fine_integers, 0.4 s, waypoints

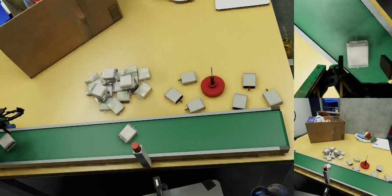R 543 422 88, 0 0 -100, -65 76 0, 64. Camera 109 -225 871, 53 16 -84, -6 -97 -22
54309,42248,8815,10969,-29426,44,6362

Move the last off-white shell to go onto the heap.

54337,42042,6055,11746,-29109,62,6439
